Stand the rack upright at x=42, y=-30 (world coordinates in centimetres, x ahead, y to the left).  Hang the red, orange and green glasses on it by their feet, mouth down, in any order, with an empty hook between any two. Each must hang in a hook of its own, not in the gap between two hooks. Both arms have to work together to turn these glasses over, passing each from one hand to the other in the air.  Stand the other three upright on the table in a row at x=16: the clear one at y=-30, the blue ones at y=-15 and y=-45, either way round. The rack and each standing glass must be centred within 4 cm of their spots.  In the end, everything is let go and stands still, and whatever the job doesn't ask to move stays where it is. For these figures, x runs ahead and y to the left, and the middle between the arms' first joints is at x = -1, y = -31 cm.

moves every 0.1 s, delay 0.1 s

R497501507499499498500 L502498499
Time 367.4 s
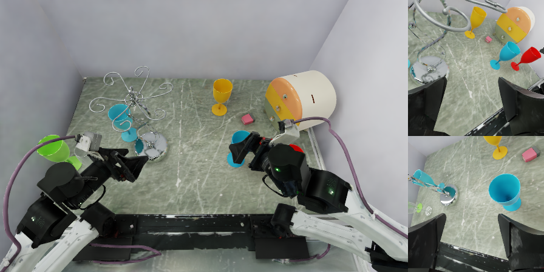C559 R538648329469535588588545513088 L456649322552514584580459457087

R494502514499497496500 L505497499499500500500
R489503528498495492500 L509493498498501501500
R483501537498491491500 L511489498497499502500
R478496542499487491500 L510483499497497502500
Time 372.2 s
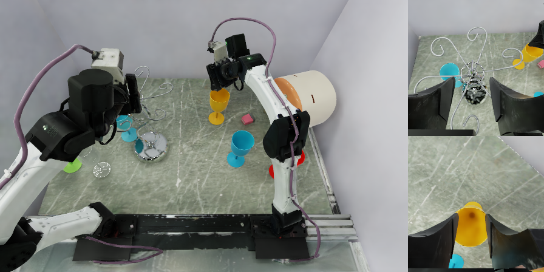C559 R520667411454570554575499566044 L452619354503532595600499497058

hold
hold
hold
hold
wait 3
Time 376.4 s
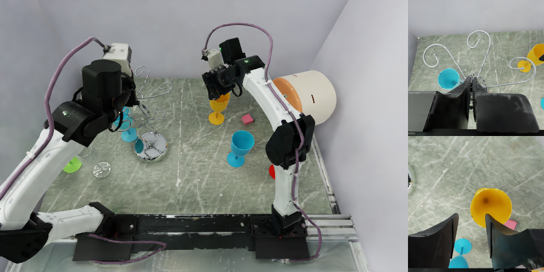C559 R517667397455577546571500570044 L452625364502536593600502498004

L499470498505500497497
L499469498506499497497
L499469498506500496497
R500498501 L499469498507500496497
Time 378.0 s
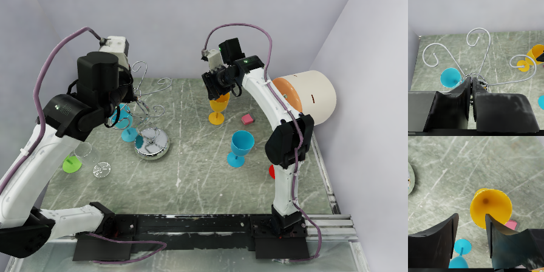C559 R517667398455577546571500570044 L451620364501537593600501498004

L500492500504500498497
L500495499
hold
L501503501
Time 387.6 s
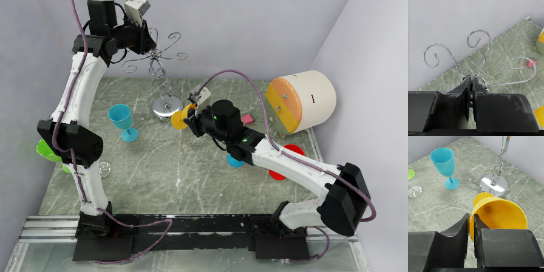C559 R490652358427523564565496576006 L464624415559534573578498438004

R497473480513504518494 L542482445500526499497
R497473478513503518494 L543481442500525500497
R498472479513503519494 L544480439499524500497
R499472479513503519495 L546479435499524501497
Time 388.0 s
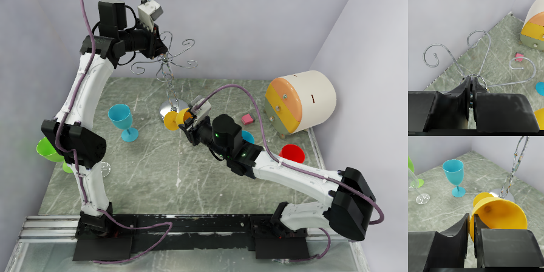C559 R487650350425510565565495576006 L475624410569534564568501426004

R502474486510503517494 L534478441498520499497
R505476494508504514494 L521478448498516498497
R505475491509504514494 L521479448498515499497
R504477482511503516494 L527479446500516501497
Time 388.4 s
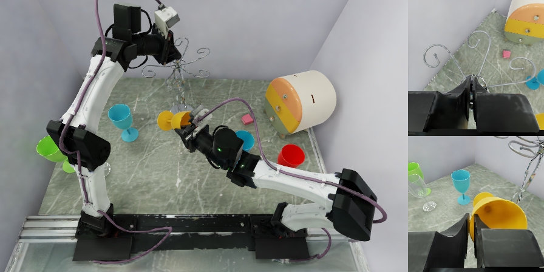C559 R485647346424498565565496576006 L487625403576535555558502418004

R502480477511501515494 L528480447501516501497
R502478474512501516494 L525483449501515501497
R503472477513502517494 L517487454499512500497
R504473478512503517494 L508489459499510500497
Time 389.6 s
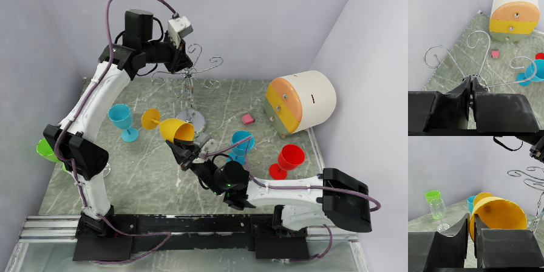C559 R481638329427467560565495576006 L496625393581534547549506413004

R506498493502501505494 L499502478497506501497
R506500495502501504494 L499502478497506501497
R507500498501501503494 L499502478496506501497
R507501499501501503494 L499502478496506501497
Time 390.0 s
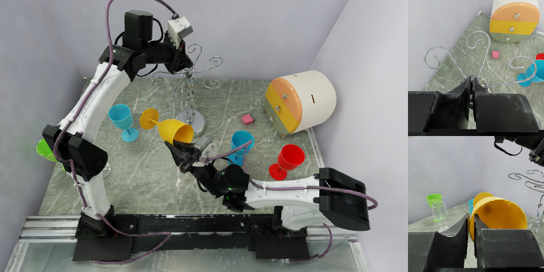C559 R481636327429463560565496576006 L496625393581534548549507413004

R506503499 L499502478496506501497
R506504499 L499502478496506501497
R505503499 L499503481495506502497
R503501499 L499503484495504501497
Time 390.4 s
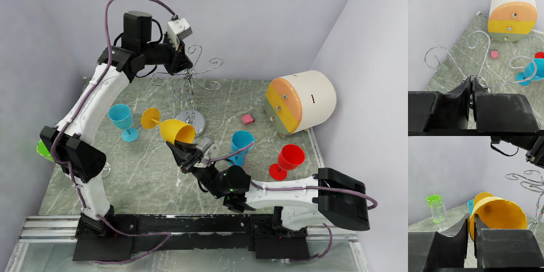C559 R482637327429462560566496575006 L496624391582533546547507412004

R501499499 L499502488495503501497
L499502492496501501497
L499502495497501501497
L499501498
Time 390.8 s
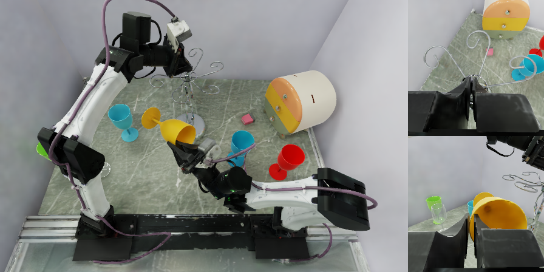C559 R482636327430461560566497575006 L496625388583535542543505410004

hold
hold
L500500502
L501500503
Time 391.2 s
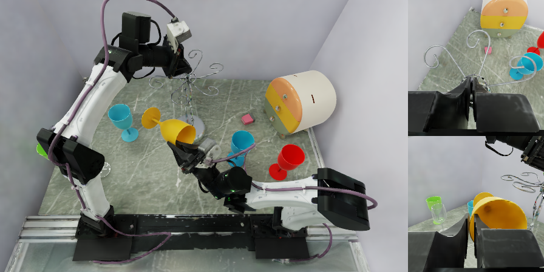C559 R482636327430461560566497575006 L496625387583537541543504410004

L501500504
L502500505
L502500505
L502500505
L502500505501499499540
L502500505501499499540
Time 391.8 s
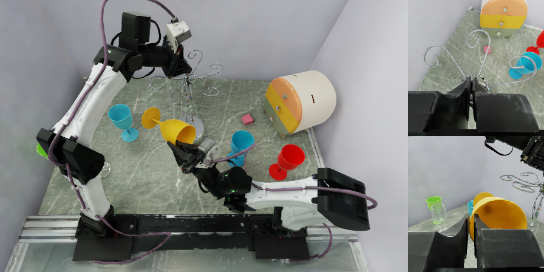C559 R482636327430461560566497575006 L496624387583536541543504410006

L501502504500499500540
L499520500493498503517
L497529499490498505514
L497528499490498505507
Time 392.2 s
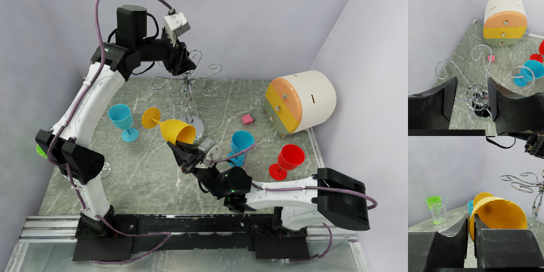C559 R482636327430461560566497575006 L497617388585529543542510410053

L497528499491498505500
L498525500492498504500
L498519501494498503500
L499509502497499502500
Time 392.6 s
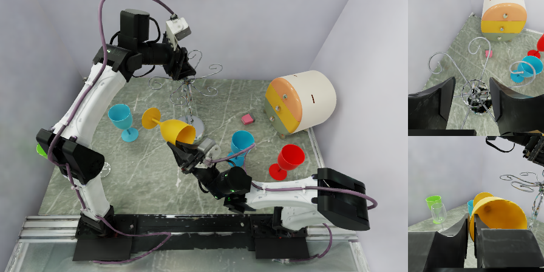C559 R482637327430461560566497575006 L496623387584534542543505410057

L496500501
L494496499
L485488495
L478479490
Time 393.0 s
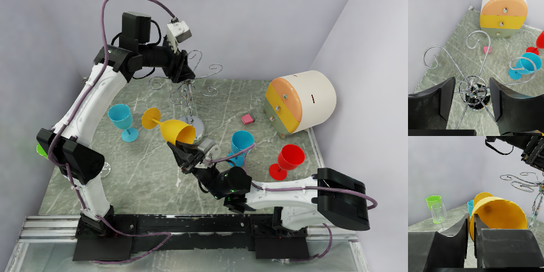C559 R482637327430461560566497575006 L496625386583537541543503410057

L472471483500498496500
L468461477500497493500
L473454466497494488500
L480458458493493484500
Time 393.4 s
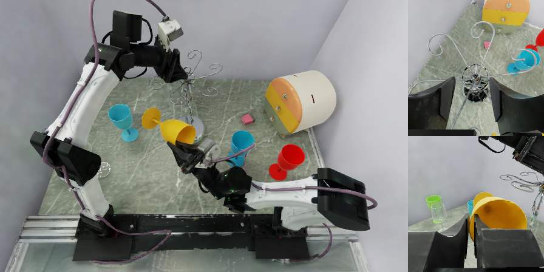C559 R482637327430461560566497575006 L489623384581539543548498412057

L486469455487491482500
L489475459485490480500
L489479463485488479500
L488481465485486479500
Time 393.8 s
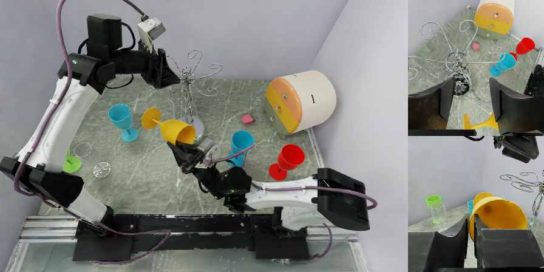C559 R482637327430461560566497575006 L484617369582534546554479419057

L487483466486485479530
L486484468487484479530
L484488472487483479522
L483493476487483479500
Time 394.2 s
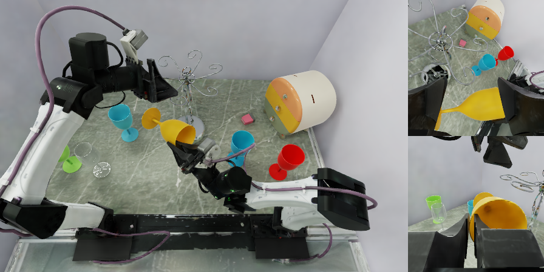C559 R482637327430461560566497575006 L481617356581530551559455433086

L481496480487483479500
L481499482488482479500
L481500482488483479500
L482501482488483479500
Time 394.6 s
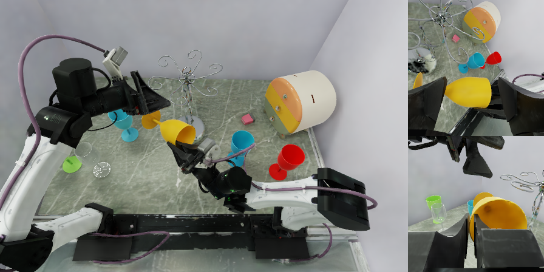C559 R482637327430461560566497575006 L476621346577526559559435452087

L483502481488484478500
L484504480488484478500
L487508480488485477500
L489509480488485477500
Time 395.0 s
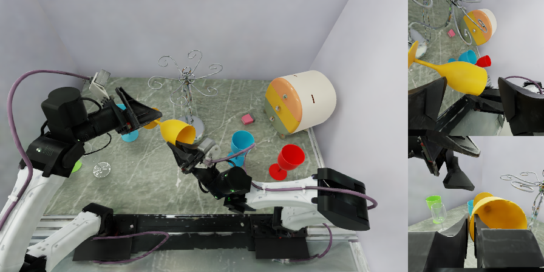C559 R482637327430461560566497575006 L471626336572522566551419472087

L493511483488486476500
L496513485488487475500
L501512489489488474500
L503513494488488474500
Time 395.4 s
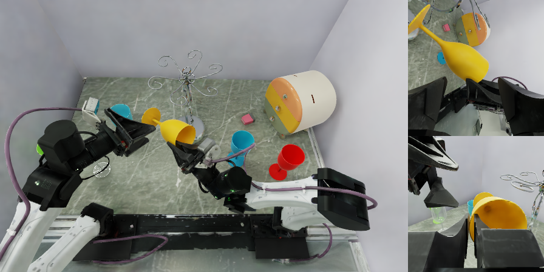C559 R482637327430461560566497575006 L469633327567518572535407490087

L507508499489488474500
L508504504490487473500
L510500508492486473500
L508496511493486474500
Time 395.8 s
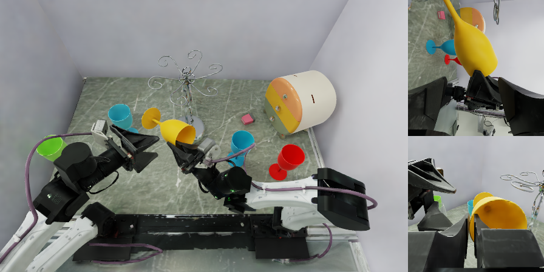C559 R482637327430461560566497575006 L473642323567516573516402507087

L506490512496487476500
L502484512498487478500
L501483511500488481500
L502484509500490483500
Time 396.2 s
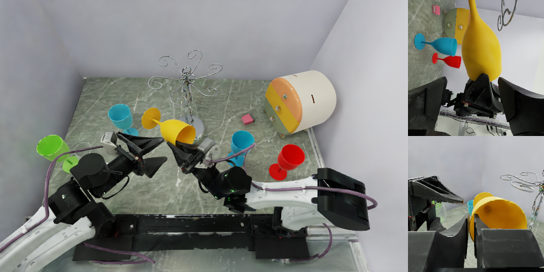C559 R482637327430461560566497575006 L478645323563513577498402518087

L503486507500492484500
L501488508500493487500
L502490507500494489500
L503491506500494489500
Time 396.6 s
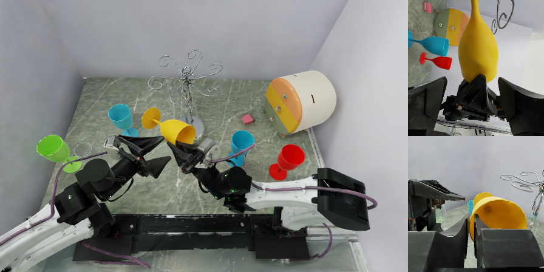C559 R482637327430461560566497575006 L479644324560508579486403520087

L502492504501496491500
L501492504501497493500
L498491505502497495500
L498490505502497496500
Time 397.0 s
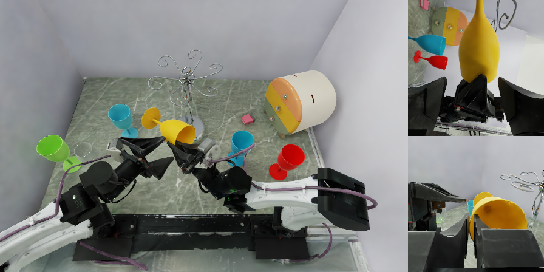C559 R482637327430461560566497575006 L481645324560506580481404522087

L498491505502497497500
L499491504503498497500
L499492503502498498500
L499494502
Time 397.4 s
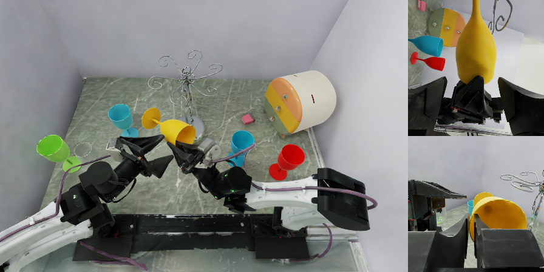C559 R482637327430461560566497575006 L480643324558505581478405521087

L499497502
L500498501
hold
hold
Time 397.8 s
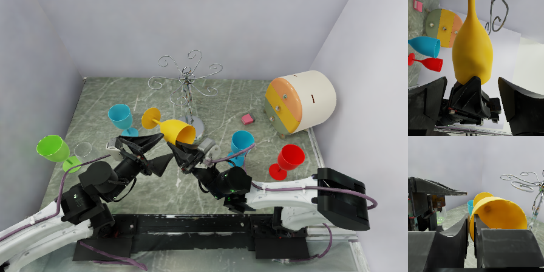C559 R482637327430461560566497575006 L480642325558503582477405520087

hold
hold
L501498505501500499500
L503498510
L508498517
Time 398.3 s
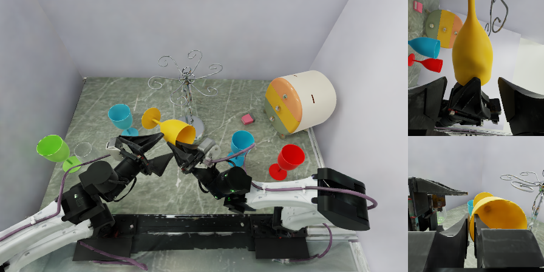C559 R482637327430461560566497575006 L480642326556503583477405519087

L513498518502502499500
L513496511502504498500
L513492508503505497500
L511488505504505496500
